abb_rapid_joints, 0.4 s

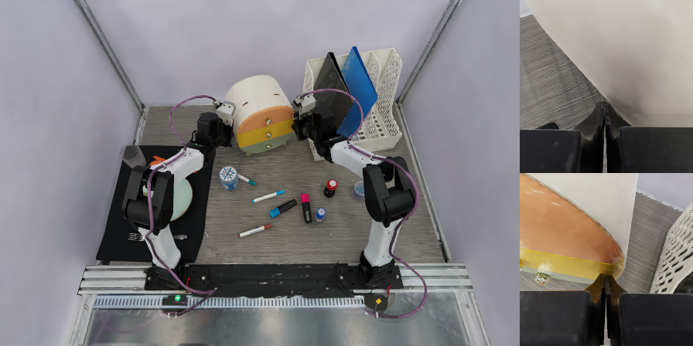R joints 19 109 73 14 -10 -4, 508 -91 142, 79 48 -38, 52 -85 0, 0. L joints -17 105 68 11 5 3, 496 141 124, 82 -34 -45, -39 -92 -1, 0. Camera -160 8 963, 50 3 -87, 0 -100 -3
T_ROB_R: MoveAbsJ [19.5,109.0,73.0,13.6,-10.2,-4.3], vmax, fine, tool0;
T_ROB_R: g_MoveTo 0.0;
T_ROB_L: MoveAbsJ [-17.2,105.1,67.7,10.8,4.6,3.1], vmax, fine, tool0;
T_ROB_L: g_MoveTo 0.0;

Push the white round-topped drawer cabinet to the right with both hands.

T_ROB_R: MoveAbsJ [18.9,111.6,75.3,14.0,-13.4,-5.6], vmax, fine, tool0;
T_ROB_L: MoveAbsJ [-18.2,103.6,67.9,14.3,4.1,1.9], vmax, fine, tool0;
